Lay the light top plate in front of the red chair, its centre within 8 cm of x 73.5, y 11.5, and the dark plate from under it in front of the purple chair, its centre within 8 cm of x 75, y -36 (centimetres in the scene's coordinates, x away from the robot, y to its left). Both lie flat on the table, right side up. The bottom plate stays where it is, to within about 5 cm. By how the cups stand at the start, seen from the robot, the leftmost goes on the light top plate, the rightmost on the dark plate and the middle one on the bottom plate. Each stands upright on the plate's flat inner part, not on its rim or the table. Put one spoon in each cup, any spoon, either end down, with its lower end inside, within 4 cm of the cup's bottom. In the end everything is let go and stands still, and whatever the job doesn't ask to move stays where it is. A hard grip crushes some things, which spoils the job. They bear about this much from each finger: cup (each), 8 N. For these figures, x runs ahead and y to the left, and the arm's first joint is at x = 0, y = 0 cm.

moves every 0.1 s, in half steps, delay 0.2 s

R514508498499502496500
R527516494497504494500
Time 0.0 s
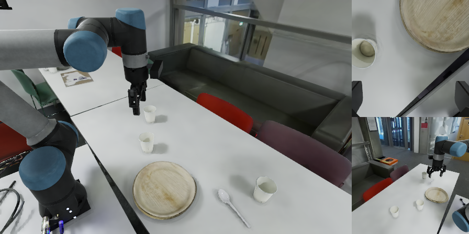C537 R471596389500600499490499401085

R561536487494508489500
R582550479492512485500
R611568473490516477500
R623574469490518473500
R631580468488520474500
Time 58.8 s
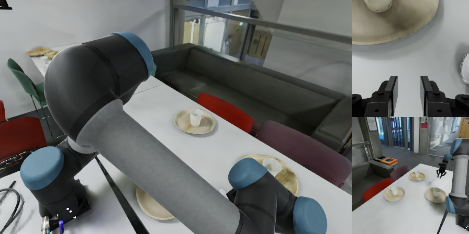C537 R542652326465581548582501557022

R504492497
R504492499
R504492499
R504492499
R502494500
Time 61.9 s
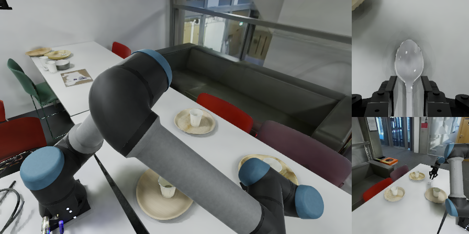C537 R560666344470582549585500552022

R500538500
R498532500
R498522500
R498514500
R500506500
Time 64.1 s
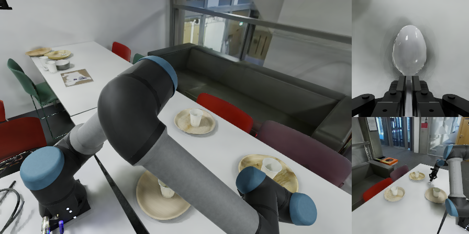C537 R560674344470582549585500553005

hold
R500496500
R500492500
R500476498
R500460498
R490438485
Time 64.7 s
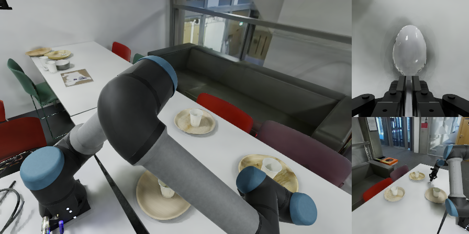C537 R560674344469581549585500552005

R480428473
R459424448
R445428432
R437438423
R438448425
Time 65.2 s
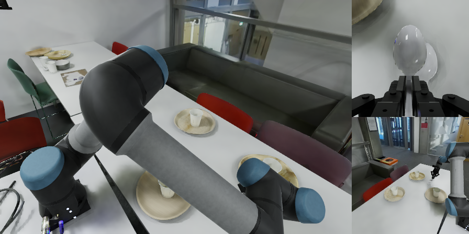C537 R555661338469581549585500552005

R455464444
R466474461
R485486482
R493492491
R500496498
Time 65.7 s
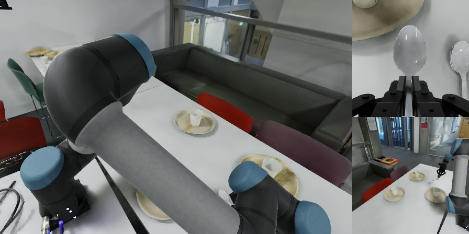C537 R544652326469581549585500552005

R500496498
R500496498
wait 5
R493492505493500495494
R483484511487502492494
R462470526469504485494
R449462538458506480494
R424450556441508471494
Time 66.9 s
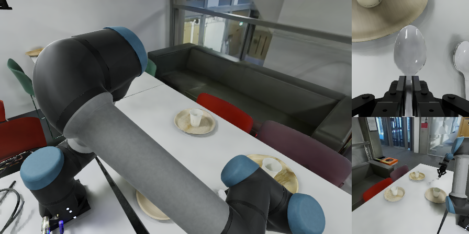C537 R542650326473585545586500552005

R411448564432510468494
R394450575425510463494
R393456577425510463494
R389468580425510461494
R391472580425510463494
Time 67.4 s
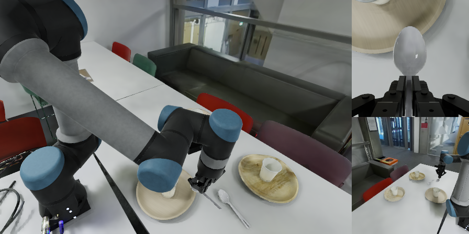C537 R523639339497600499589503545005

R402484572434510468494
R416486562445508472494
R442494541462506480494
R458498531474502486494
R480502513487502494494
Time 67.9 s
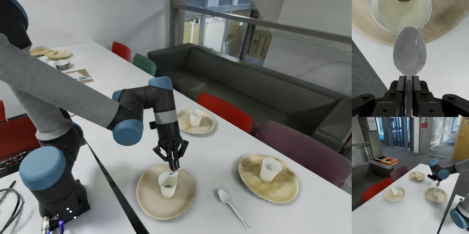C537 R502633354519584450593501537005

R489504508
R496506501
R498506502
R498504502
R498504502
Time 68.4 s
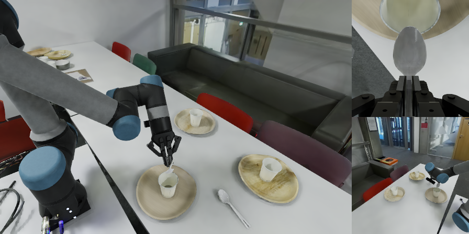C537 R498633357522579442593500536005

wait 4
R500510500
R502520498
R502544498
R502560498
R500578498
R500582498
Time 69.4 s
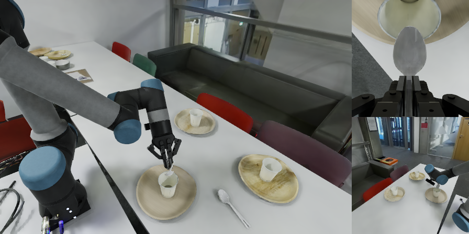C537 R498638357522579442593500536005

R500576498
R500564498
R500542498
R500528498
R500512498500500502517
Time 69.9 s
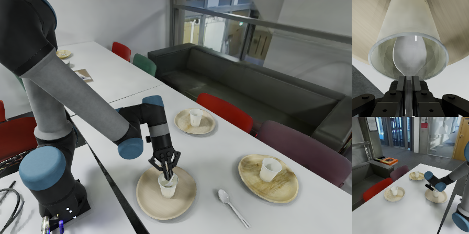C537 R498654357523579442593500536005

R500506498500500502517
R500502498500500500517
R500500500500500500505
hold
hold
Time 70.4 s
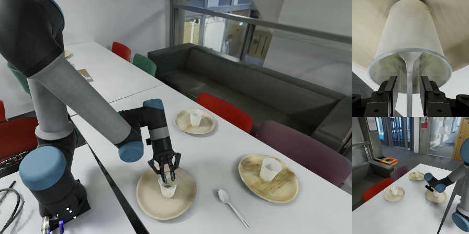C537 R498656357522579442593500536022

hold
hold
R499490506
R496482511
R497462523504500499500
R500450528506498501500
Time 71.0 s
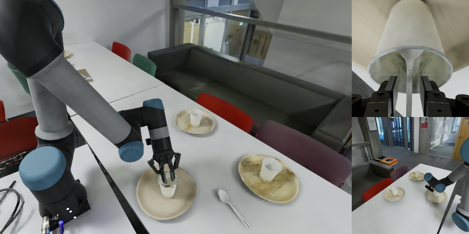C537 R498656357522579442593501536022

R524440525519498507500
R545444513528496514500
R586460491546496521500
R609480475555494526500
R633506459563494529500
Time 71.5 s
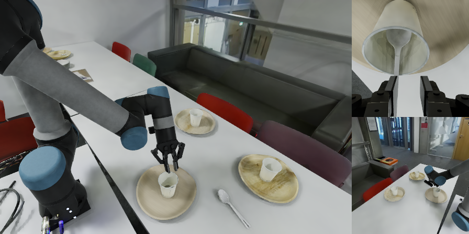C537 R503645361518587454593501538022

R635524457565494530500
R635542457565494530500
R633550457565494530500
R627564458565494530500
R623570459565494530500
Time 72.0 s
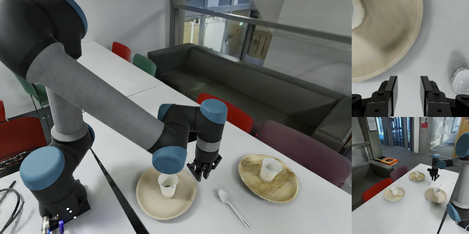C537 R531648353497600501590502543022

R606572465557494528500
R590568470550494525500
R560552481535496517500
R540540486526498512500
R516520496511498506500
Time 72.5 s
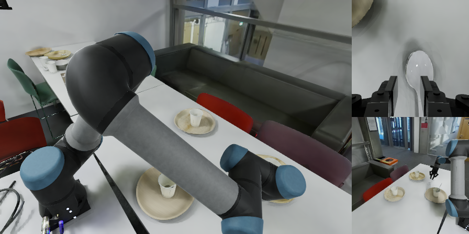C537 R556663345476587543588501548022

R508510497505500503500
hold
hold
hold
hold
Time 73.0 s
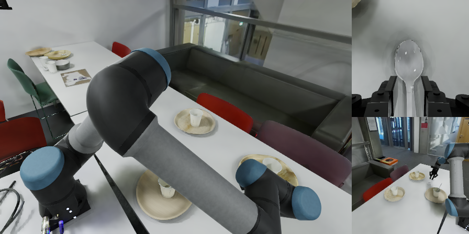C537 R560666344472582550588500548022

R500508500
R500516500
R500530500
R498540502502498500500
R498542502
R498538502
R498526500
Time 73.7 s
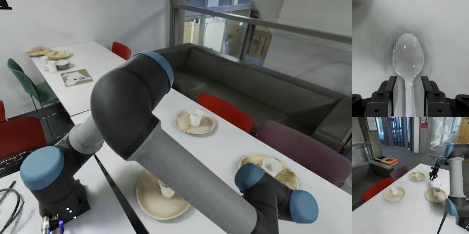C537 R560671344472582550587500549022

R496518501
R496510501
R496506501
R498504500
R498504500
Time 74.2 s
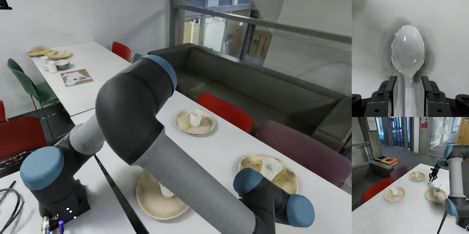C537 R560675344472582550587500549022

hold
hold
hold
hold
R500500500500500500478
R500500500500500500478
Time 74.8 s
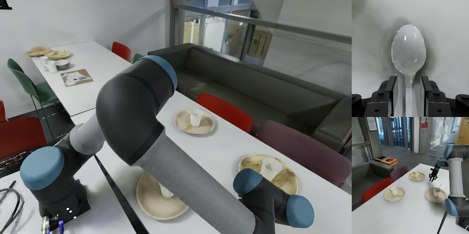C537 R560675344472582550587500549022

R500500500500500500479
R500500500500500500494
R500500500500500500494
R500500500500500500494
R500496500
R500492500
R500476502
R502458502
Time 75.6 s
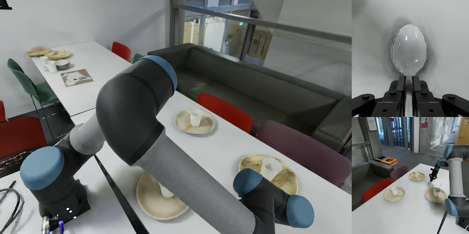C537 R560675344472582550587500549005

R521436503
R537426506
R571422513
R590422518
R600432521
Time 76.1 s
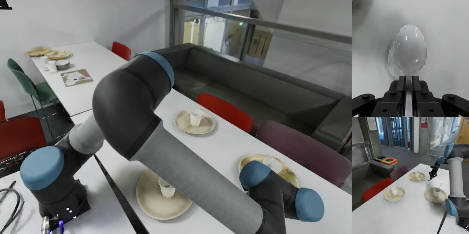C537 R563666345471581551587500549005

R594444522
R570462518
R551474514
R522488509
R513494506
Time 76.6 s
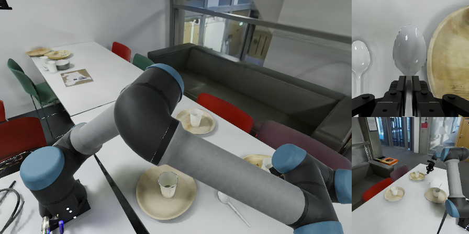C537 R582654348472582550587500549005

R503496504
R502496502
R501496504
R501496504
R500496502
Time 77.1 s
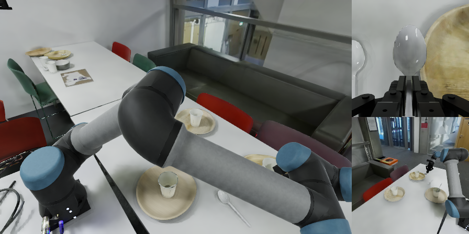C537 R584653349472582550587500549005

hold
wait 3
R507494505493498495494
R512490512486496490494
R524484525474492478494
R532478536465488471494
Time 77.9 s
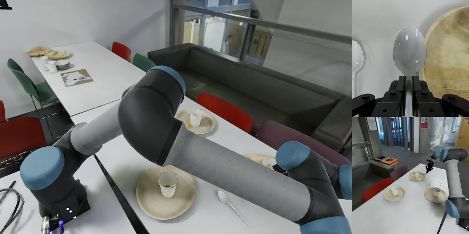C537 R585652349473583549587500550005

R546468549451482457494
R553462556442480450494
R558458562435478445494
R559458564435480445494
R559456564435480445494
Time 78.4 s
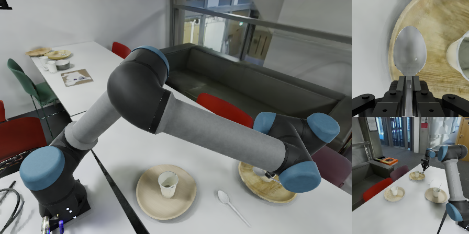C537 R594646359496599515579494561005

R559458564437480447494
R551462555444482454494
R542470548451484461494
R527484532465488473494
R518494524477492481494
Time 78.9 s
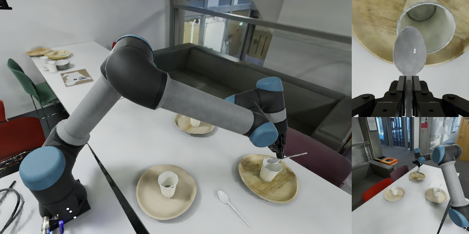C537 R607636373537588471566497575005

R507504509489496494494
R501508504
R498512500
R498510500
R498510500
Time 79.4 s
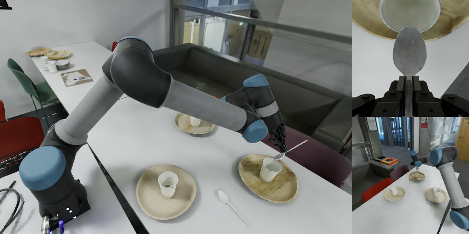C537 R611633377548579462563500578005

R500506500
R500506500
hold
hold
hold
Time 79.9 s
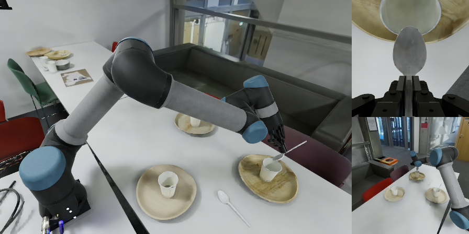C537 R611634377548579461563500578005

hold
R500510500
R500518500
R500542500
R500558500
R500578500
R500584500
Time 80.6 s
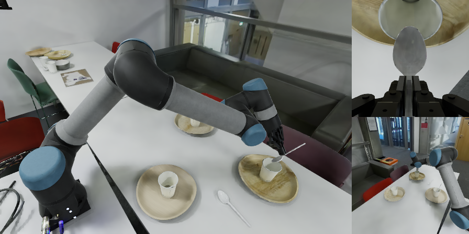C537 R611639377548579461563500578005

R500576500
R500564500
R500542500
R498528500
R498512500500500500517
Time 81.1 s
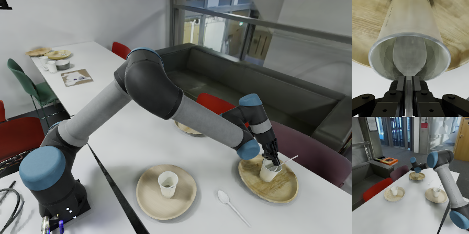C537 R611654377548579461563500578005

R498506500500500500517
R500504500500500500517
R500502500500500500505
hold
hold
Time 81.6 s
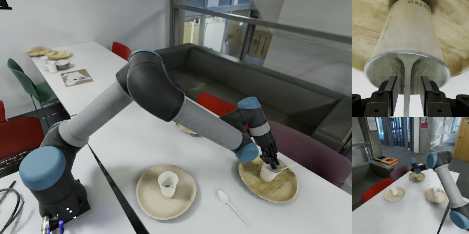C537 R611657377548579461563500578022

hold
hold
R494490503
R489482508
R474466512502500502500
R464454516507502503500
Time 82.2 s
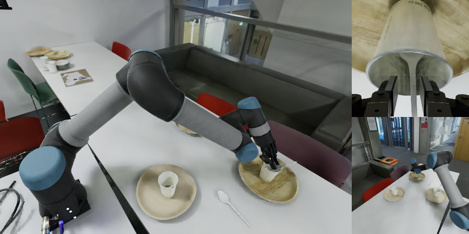C537 R610657377548579461563501578022

R441458499519504515500
R429472483528508526500
R411502449545512542500
R404522430554516548500
R399538412563518555500
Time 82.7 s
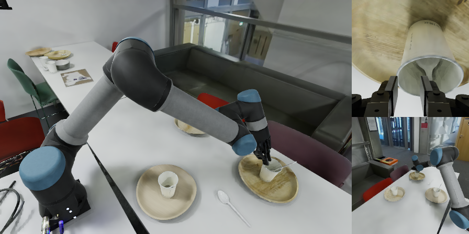C537 R599652376536588470565499576022

R397538411564518557500
R399540409564518559500
R397538409564518559500
R408534417559516552500
R420530425552514547500
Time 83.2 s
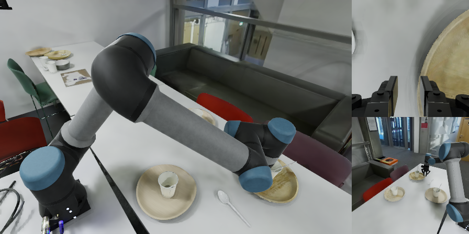C537 R575661358492599515576497565022

R445522448535510533500
R464516461526508522500
R485506482511504508500
R496500490507502503500
R504496497
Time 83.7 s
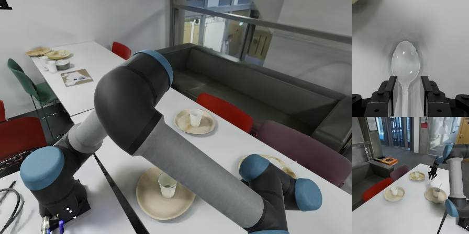C537 R560667345467583546582500558022

R504498497
hold
R502498498
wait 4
R500506500
R500514500
R500530500
R498540500
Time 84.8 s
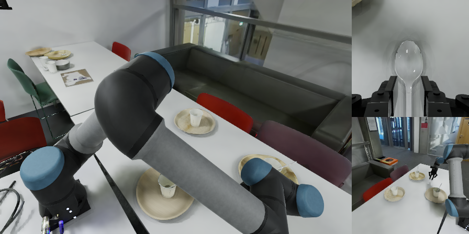C537 R560668344467582547582500557022

R498542500
R498538500
R498526500
R496520501
R496510501
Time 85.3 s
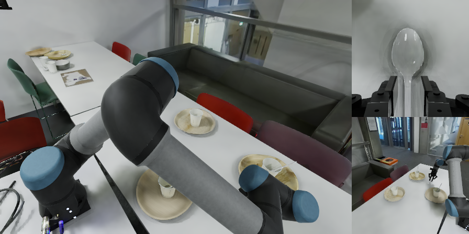C537 R561675344467582547582500557022

R496508501
R496504501
R496504503
R498504502
hold
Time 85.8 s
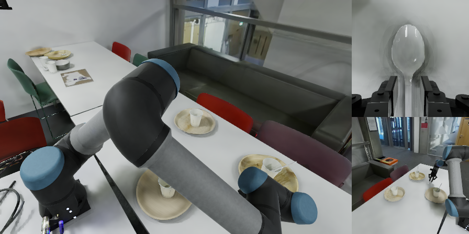C537 R560676344467582547582500557022

hold
hold
hold
R500498500
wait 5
R500498500500498500478
R500498502500498500478
R500498500500498500479
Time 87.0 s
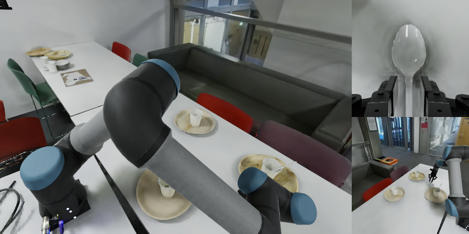C537 R560677344467582547582500557021

R500500500498500500494
R500500500498500500494
R500500500500500500494
hold
hold
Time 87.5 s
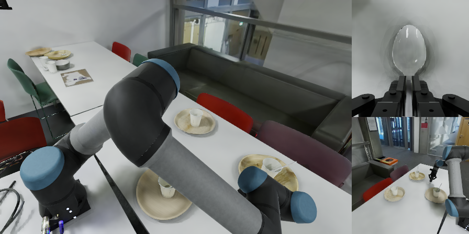C537 R560677345467582547582500558005

hold
R500496500
R500492500
R500476500
R502460500
R504442497
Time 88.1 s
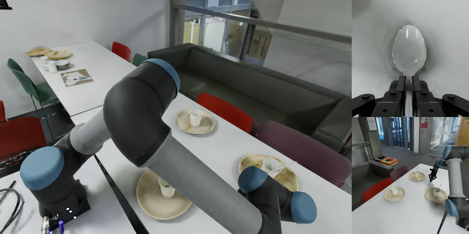C537 R560676345466581547582500558005

R504434497
R504442497
R502454500
R502474500
R502484500
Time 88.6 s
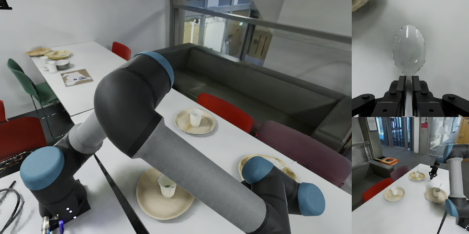C537 R560665345466581547582500558005

R504492497
R504492497
R502494500
hold
hold
